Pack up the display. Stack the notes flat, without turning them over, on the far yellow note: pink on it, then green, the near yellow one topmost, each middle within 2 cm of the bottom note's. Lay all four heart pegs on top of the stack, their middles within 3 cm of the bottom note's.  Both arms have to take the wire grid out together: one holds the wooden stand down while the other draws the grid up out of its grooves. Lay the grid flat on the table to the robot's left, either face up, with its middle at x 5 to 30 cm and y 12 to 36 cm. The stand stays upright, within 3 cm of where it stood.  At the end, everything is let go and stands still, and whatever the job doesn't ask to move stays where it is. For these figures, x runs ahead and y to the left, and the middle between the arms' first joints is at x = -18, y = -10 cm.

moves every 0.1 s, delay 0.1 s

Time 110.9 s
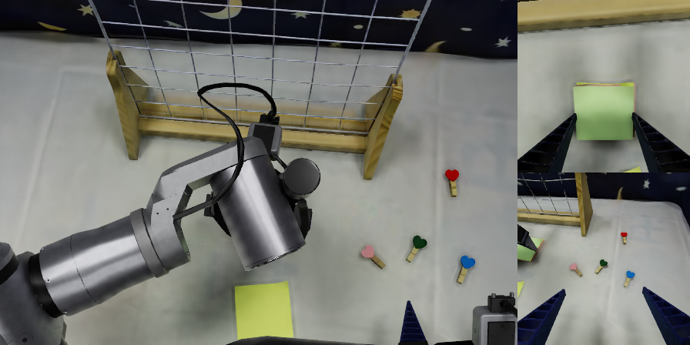C571 R561694275495558581600500506104e567631155 L503717308505596526599499483076e442645265

L501500500500500500505
hold
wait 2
L501492500
L500484500
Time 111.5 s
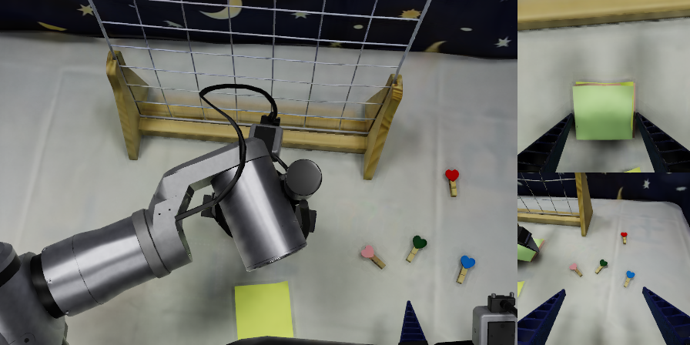C571 R561694275495558581600500506104e567631155 L503717308505596526599499483084e442645265

L501482487500498500513e493496504
L501485474500495500513e492500499
L502495457500493500507
L501502447500490500500
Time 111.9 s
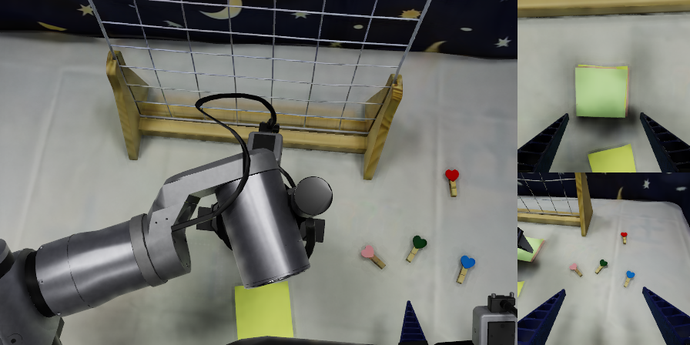C571 R561694275495558581600500506104e567631155 L503711301503596527599499490096e441645265

L503506442499491500500
L504505444500491499500e501512483
L503504454499493500500e501506490
L501502465499495501500
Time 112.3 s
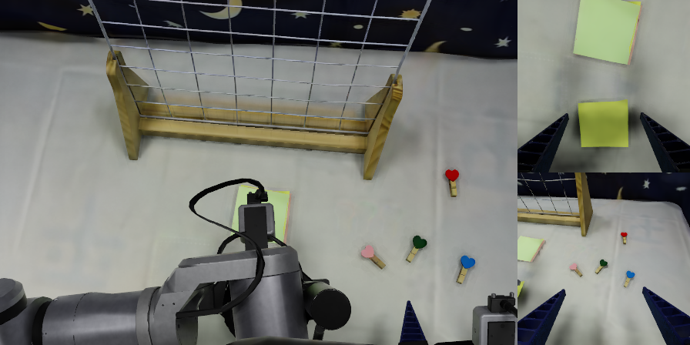C571 R561694275495558581600500506104e567631155 L503713279500596527600499505096e440651257

L501501482
L500501493
hold
hold
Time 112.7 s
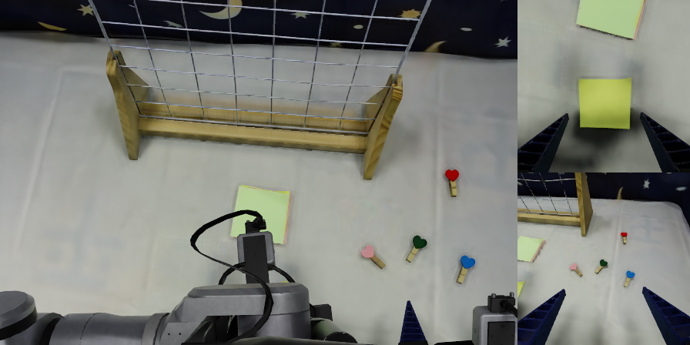C571 R561694275495558581600500506104e567631155 L503713272498596526600500509096e441652254

L500507503500501500500
L500515505500503500500
L498515504
L498511501e497495508
L499507500500500500490e498493511
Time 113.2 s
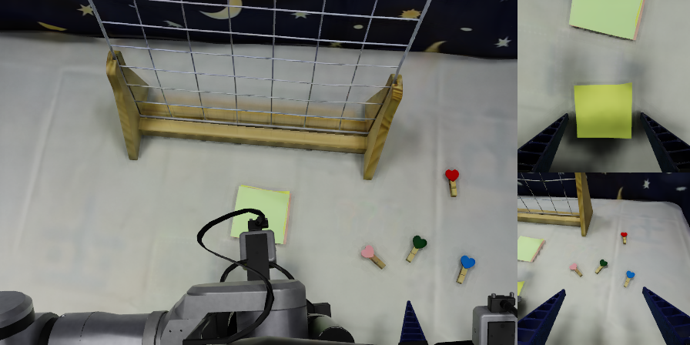C571 R561694275495558581600500506104e567631155 L503718273499597526600499506096e440652255

L499504501501500500490
L499503500500500500476
L500502499500500500480
L500502499500500500490
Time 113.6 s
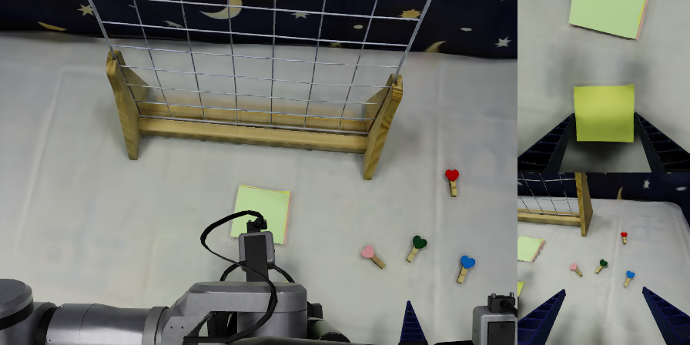C571 R561694275495558581600500506104e567631155 L503719274499596527600499507077e440650257

L500501499500500500494
L500501499499500500494
L500501499499500500494
L500488499500500500504
L499475499
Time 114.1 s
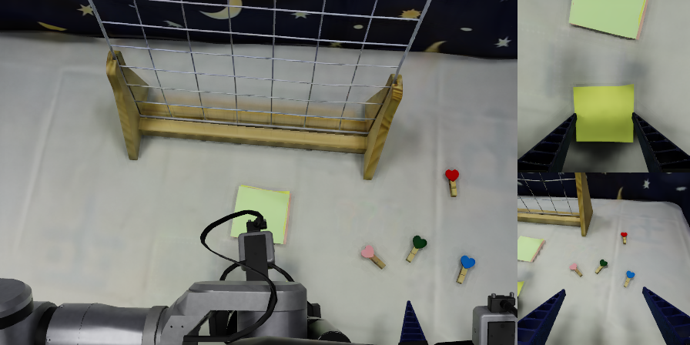C571 R561694275495558581600500506104e567631155 L503718273499596526600499507074e440650257

L501481501e500492513
L501494502e500493510
hold
hold
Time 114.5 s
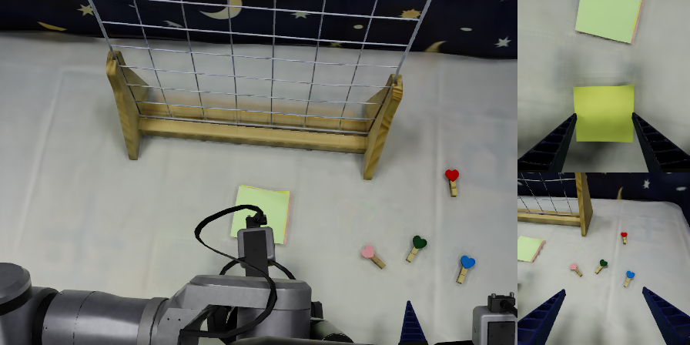C571 R561694275495558581600500506104e567631155 L503712273499596527600499507074e440648261

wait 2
L499500522500505500500
L498499544500510500500
L496497560501510500500
L497497561501511500500
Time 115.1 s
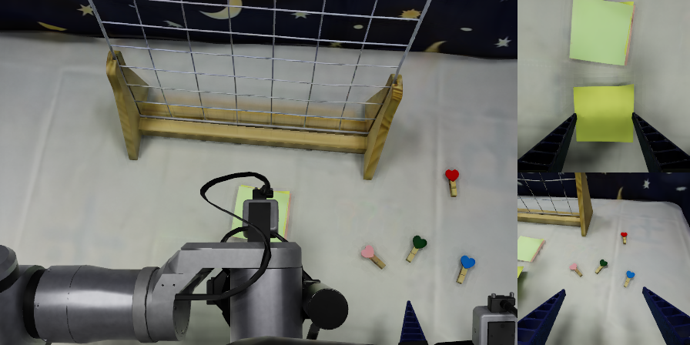C571 R561694275495558581600500506104e567631155 L503713285502597526600499495074e438644265

L496497552501509500500
L497498541501506500500
L498499521
L499499507
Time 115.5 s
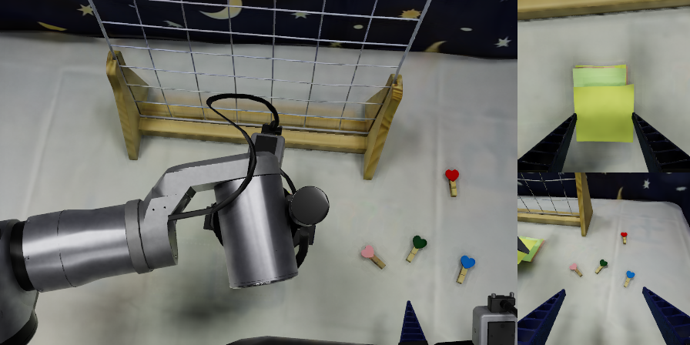C571 R561694275495558581600500506104e567631155 L503712302506596526599499483074e438638272

hold
hold
R500500500500500500460 L500508508
R500500500500500500460 L501516517
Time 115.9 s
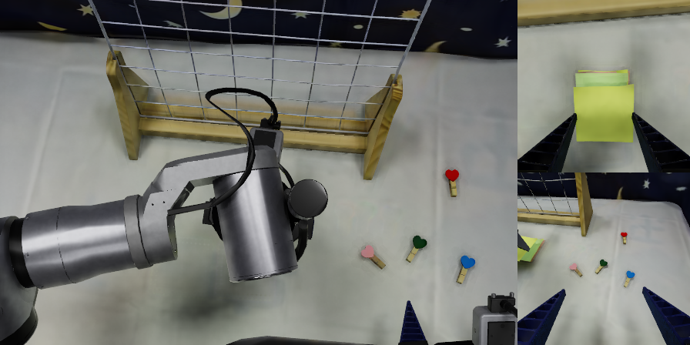C571 R561694275495558581600500506097e567631155 L503712305506596526599499483074e438637272

R500500500500500500460 L499513512
R500500500500500500471 L499507503
R500500500500500500484 L501503499500501500514
R500500500500500500495 L501502499500501501511
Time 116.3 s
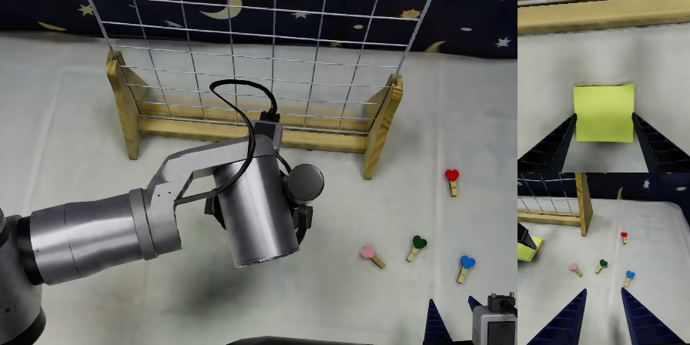C571 R561694275495558581600500506045e567631155 L503716309506596526599499483076e440637272

L500501499500500500505
hold
hold
hold
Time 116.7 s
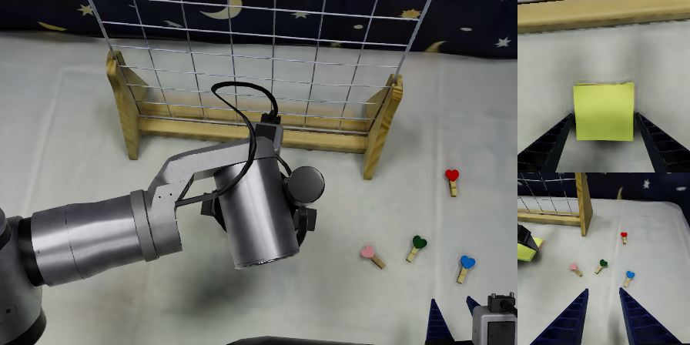C571 R561694275495558581600500506043e567631155 L503717308505596526598499483084e440637272

L501492500
L501484500
L499474505505500500492
L498468508510499499492
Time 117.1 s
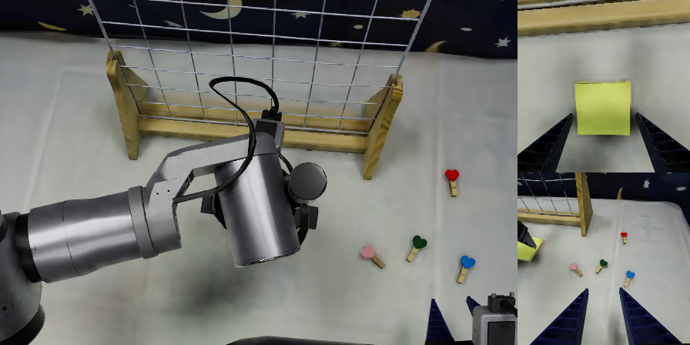C571 R561694275495558581600500506043e567631155 L503712309505596528599499483083e439636273

L499469511515500498500
Re506499501 L499471513518500498500
Re507499501 L497474510518500499500
L497474510518500499500
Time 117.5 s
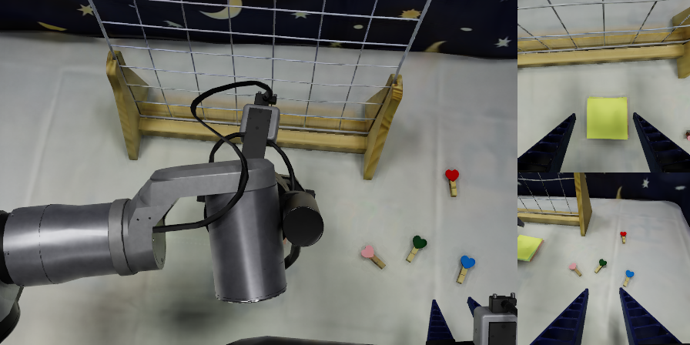C571 R561694274496558581600500505043e568631155 L502699315508587550599500485077e434635273

L497474510518499498500
L497474510518499498500
L497475510518500499500
L497475510518500499500
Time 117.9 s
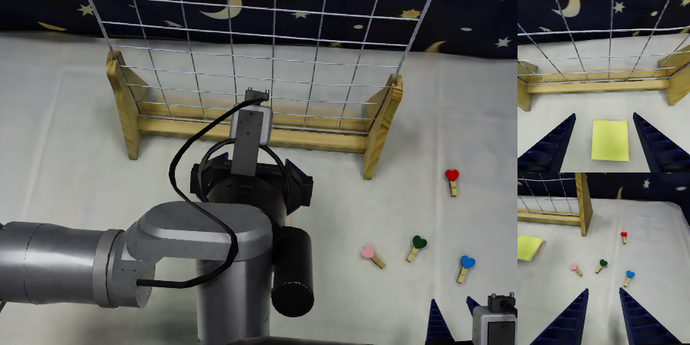C571 R561694275495558581600500506043e568631155 L501687320510569572599500486077e431635272

L496475510517499498500e496507493
L496475511517499498500e496508491
L495476511517499499500
L496475510518499499500
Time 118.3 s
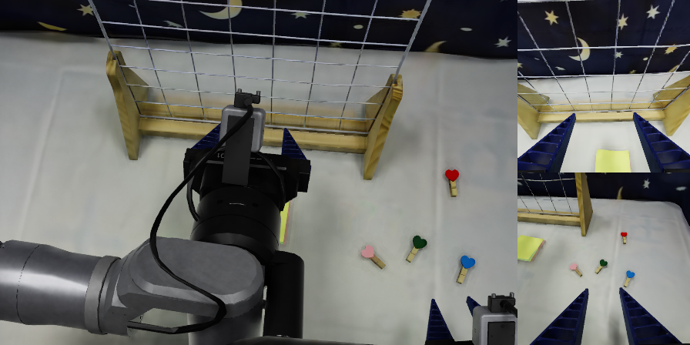C571 R561694275495558581600500506043e569631155 L500675326511546588599500488077e429637270

L496479509516499499500
L496483508513499499500e499508491
L497492505507499500500e499508492
hold
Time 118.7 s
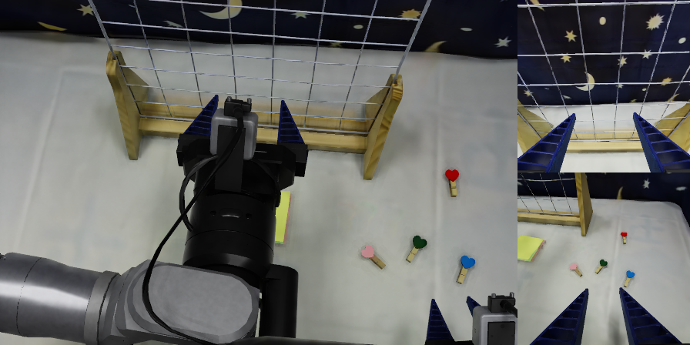C571 R561694275495558581600500506043e569631155 L499666330511525596599500489077e428638268

hold
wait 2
R498501501e501502502
R492505504499500502500e504507506
R483510508498499505500e507513513
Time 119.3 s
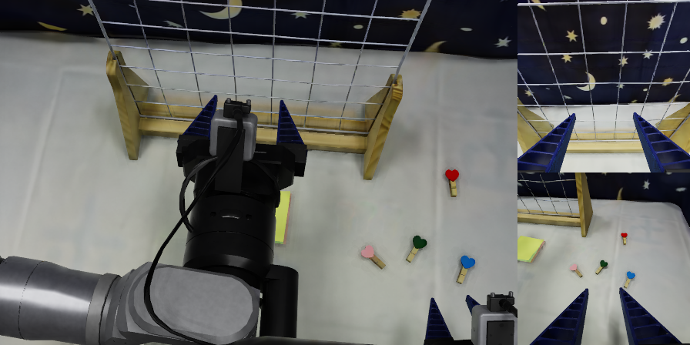C571 R560694275495558581600500506043e569632157 L499667330511525596599500489077e429639268

R476514512497498506500e510519519
R472516515495498506500e513523526
R469517518495499506500e515525533
R468516520496499505500e516525539
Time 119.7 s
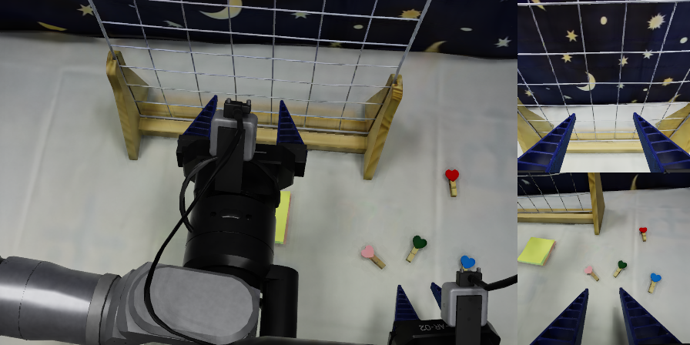C571 R550700281489561578599510506043e574640165 L499667330511525596599500489077e429639268

R469516521496499503500e516524544
R474513524496500500500e515522549
R480510526498501498500e514519552
R487506529500502496500e514513553
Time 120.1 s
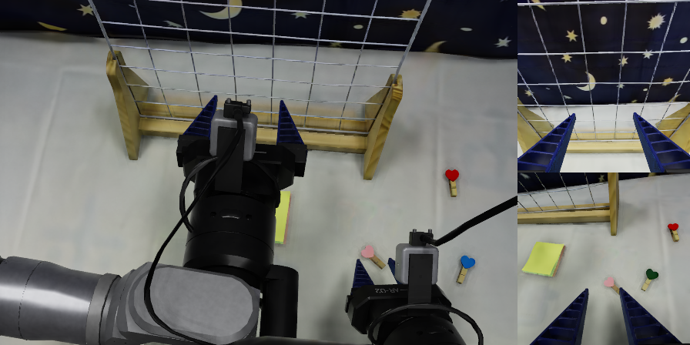C571 R539706291487565575599514504043e581649184 L499667330511525596599500489077e429639268

R494502531502503495500e512509554
R500495534505505494500e510504552
R505491534507506493500e508501549
R507487533508505494500e506497545
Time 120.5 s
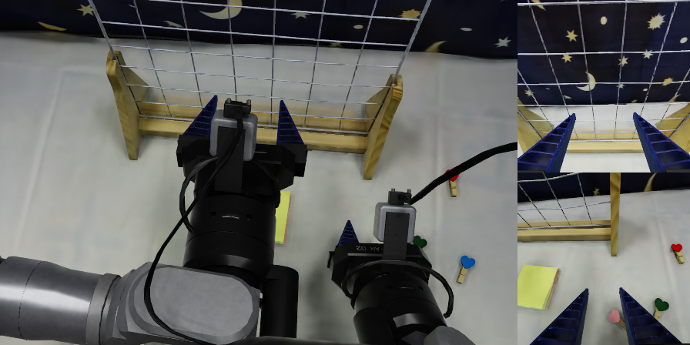C571 R538705304498562578600507497043e587653205 L499667330511525596599500489077e429639268

R509485530508505494500e505495538
R510485526508505495500e503495531
R507487520507504497500e502495523
R505493511504502498500e501497513
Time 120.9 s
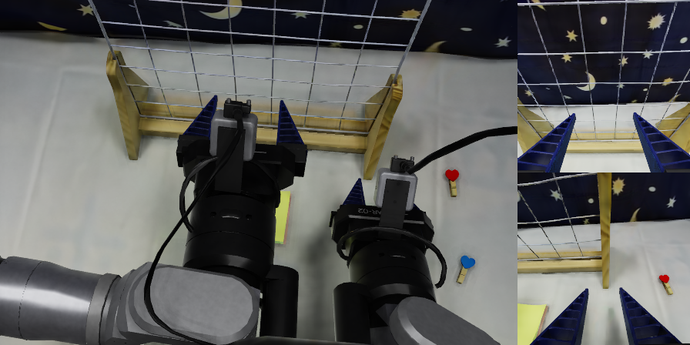C571 R542699316508552585599501490043e589651220 L499667330511525596599500489077e429639268

R502498504e500499505
hold
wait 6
R501506510500500500493 L501502510500500500495
R502512520500501500493 L501505519500501500495
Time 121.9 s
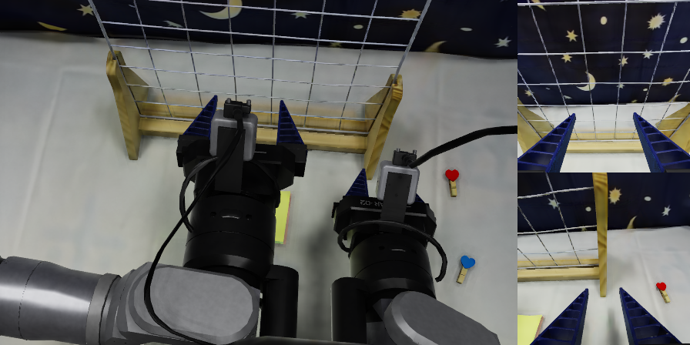C571 R543698319510550586599500489041e589651223 L499667331511525596599500489076e429639268

R502512522 L500504522
R501511519 L499504521
R501509516 L500503518
R501507514 L500502515e501502499
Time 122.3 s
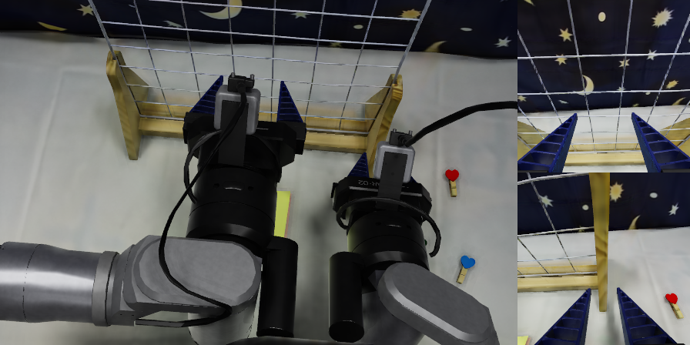C571 R544703326511550586599500488036e587651228 L500669339512525596599500488073e429638269

R501507513 L501502513e501502498
R501507513 L500503512
R501504508499500500464 L499502507499500500466
R500500503500500500464 L499499502500500500466
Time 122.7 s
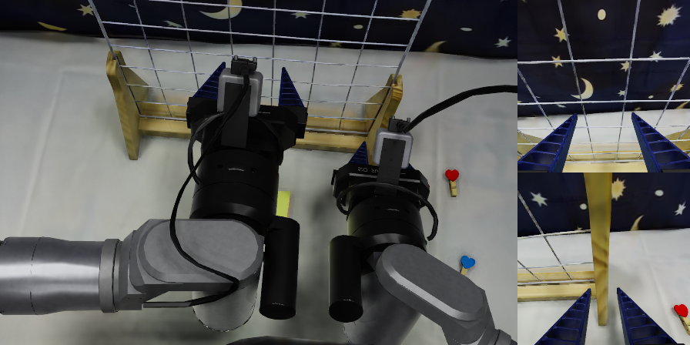C571 R545706331511550586599500488029e585651230 L501671344512525596599500488066e430638269

R499499501500500500479 L499498501500500500480
R501500500500500500488 L499499501500500500488
R501499500500500500488 L499498501501500500488
R501499500500500500488 L499498501501500500488
